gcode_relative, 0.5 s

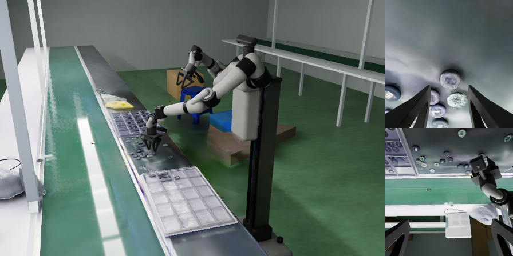R 276 -251 345, 57 -1 -82, 2 100 0, 89. L 492 -115 33, 1 -1 -100, -54 84 -1, 41. Camera 939 1685 828, -33 -88 -34, -93 36 0

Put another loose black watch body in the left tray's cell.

T1 G91 G1 X0.0 Y0.0 Z0.0 A0.0 B0.0 C0.0 S89.1
T2 G91 G1 X-0.6 Y-0.4 Z-19.1 A0.1 B0.1 C0.1 S40.5
